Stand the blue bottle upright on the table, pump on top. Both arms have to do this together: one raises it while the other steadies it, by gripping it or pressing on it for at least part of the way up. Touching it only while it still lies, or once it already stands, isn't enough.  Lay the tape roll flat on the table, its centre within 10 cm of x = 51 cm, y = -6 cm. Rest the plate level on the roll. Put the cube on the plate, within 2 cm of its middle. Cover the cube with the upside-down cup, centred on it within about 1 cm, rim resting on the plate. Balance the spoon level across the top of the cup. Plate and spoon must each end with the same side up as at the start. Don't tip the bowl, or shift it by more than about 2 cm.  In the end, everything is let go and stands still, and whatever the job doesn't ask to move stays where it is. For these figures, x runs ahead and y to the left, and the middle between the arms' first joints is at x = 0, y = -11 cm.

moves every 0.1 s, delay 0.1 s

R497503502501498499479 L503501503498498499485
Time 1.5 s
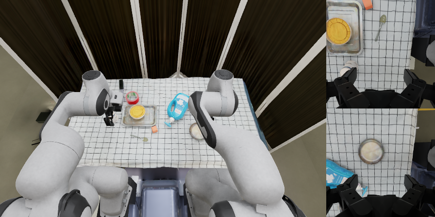C559 R560707360500600498499498400085e558621242 L435710359502600497499497400085e433621244

R493506503501496498479 L506503506497496499485
R484516508502489496481 L514506513492490497486
R474526511503483494500 L522510520487485495500
R468535513504478491500 L529514526483481494500
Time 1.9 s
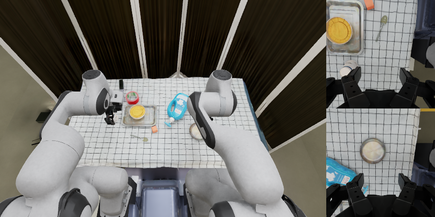C559 R558707361501600501503501400064e558621243 L436709360503600496504496400070e433620246

R465540514504476490500 L532516530480480493500
R473535511503480491500 L527515527482484494500
R474534512502480492500 L527515527482484494500
R474534514503479491500 L527513526482483494500
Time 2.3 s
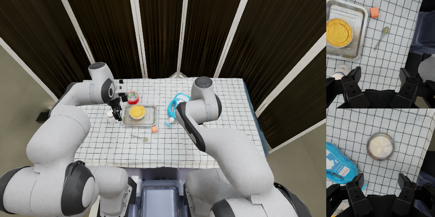C559 R548716365508599507523505403064e559620247 L443713367510598484520482404070e434615262

R478529513502481493500 L524509521485485494500
R474532513503480492500 L526509522485485494500
R472534513503479492500 L528509523484483494500
R475530511502482493500 L525508519486485494500
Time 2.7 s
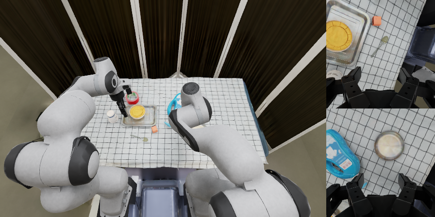C559 R541723369513598513541507409064e558617253 L448716373518595474533469411070e434614277

R472533511502480492500 L526509522485485494500
R471535513503479492500 L527511524483484494500
R474531512502482493500 L524509521485485494500
R472534511502481493500 L525510523484484494500
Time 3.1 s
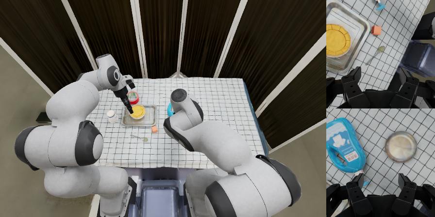C559 R533731372518596521558507419064e556615261 L455718379528590466544457421070e434615289

R471535513503481492500 L527511525484483493500
R475530512503485494500 L523508521486485494500
R473533514503484494500 L523509523485485494500
R471534517503483493500 L524509524484483494500
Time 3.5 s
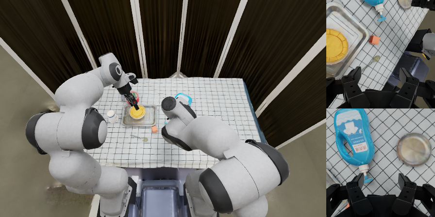C559 R525738375520594528573505432064e552614270 L461721385537584461552446434070e434617301

R474529516502485495500 L522507521485485494500
R473535517501486496500 L524509525484484493500
R474539520501486496500 L527510528482482492500
R481543521501489497500 L530512531481479492500
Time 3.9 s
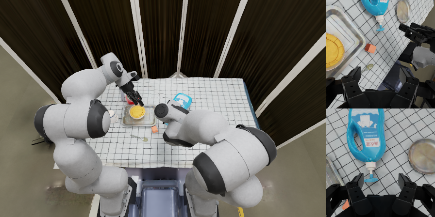C559 R519746378522591536584501446064e550614281 L467723390548577457558436450070e434621311

R486547521499493500500 L531513533480478492500
R492541517498497502500 L532514534479478491500
R495533514498499502500 L532513534479478491500
R496521510 L532513534479478491500
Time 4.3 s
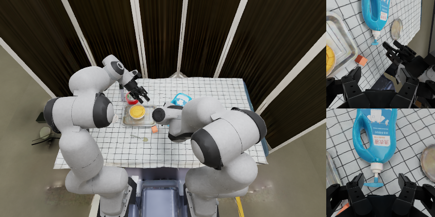C559 R516756383522589539589499454064e550617297 L476727399563565458562425475070e434626322

R497512507 L532512534479478491500
R497506504 L532512534479479491500
R499503503 L532511534479479491500
R499503502 L532513531480479491500
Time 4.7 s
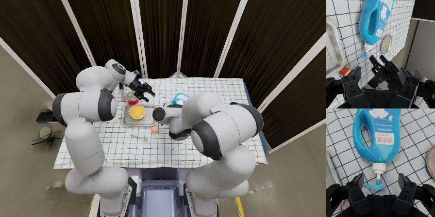C559 R515759384521590538589499454064e551618303 L485731408576553463558419504070e434633331

R500504502 L532515529480478491500
R500504501 L530521521481478491500
R500504501 L527524514483479492500
R500504501 L522522508486483494500
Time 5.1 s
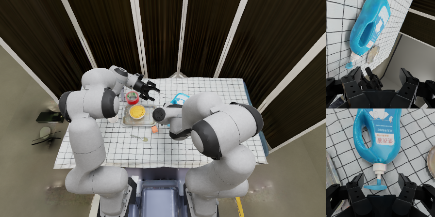C559 R515759385521590539589500454064e551618303 L493735415587540471548417530070e434639337

R500502501 L518520503487486495500
L514516501489488496500
L512513501491489496500
L511512500492490497500
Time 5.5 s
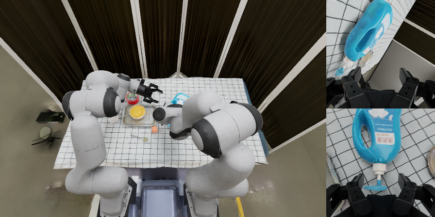C559 R515760385521590538588500453064e551619304 L498741416592534479540419544070e434642339

L510510500493491497500
L508509500494492497500
L508508500494492497500
L508509501494492497500
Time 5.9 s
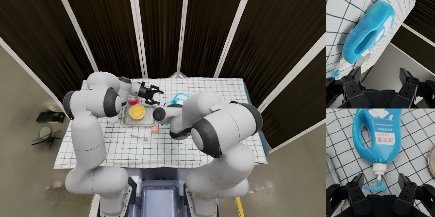C559 R515760385520590538588500453064e551619304 L500744416594531483535421550070e434642340

L508509501494493497500
L507508501495494498500
L505506501496496498500
L503504501497496498500
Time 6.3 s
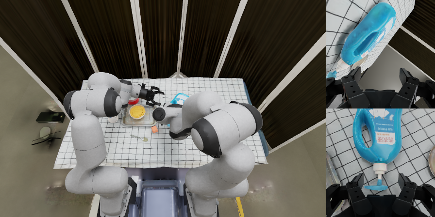C559 R515760385520590538589500454064e551619304 L502746416595529486532422554070e435643340

L503502502497497498500
L503502502498497498500
L503502502498497498500
L502502501498498499500
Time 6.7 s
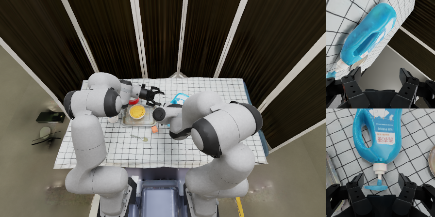C559 R515760385520590538589500453064e551619304 L502746416595528487531423555070e434643341

L501502500
hold
hold
hold
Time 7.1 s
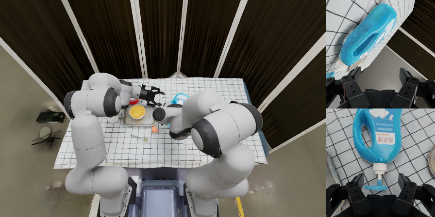C559 R515760385520590538589500453064e551619305 L502747416595527488529423557070e434643341

hold
R502505502
R503511505
R505523510
R505536515
R504542517498502502500
R502545517497502503500
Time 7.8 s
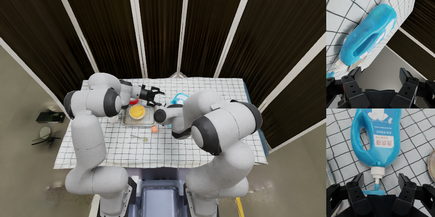C559 R518763387522589541589499455064e552620308 L502747416595527488529423557070e434643341

R499538514497502503500
R497529511498502502500
R496520507
R496513505
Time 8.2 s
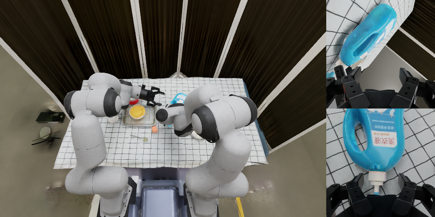C559 R519771390521590539589499454064e553624317 L502747416595527488529423557070e434643341

R496509503
R497508503
R497508502
R497508502
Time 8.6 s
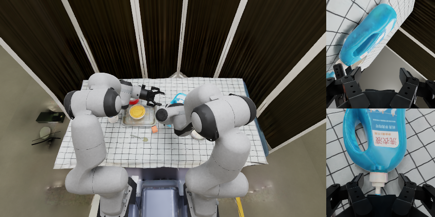C559 R518772391521590539588499453064e553625319 L502747416595527488529423557070e434643341

R497508501499500501460
R497506501499500501460
R498503501500500500460
R499500500500500500460
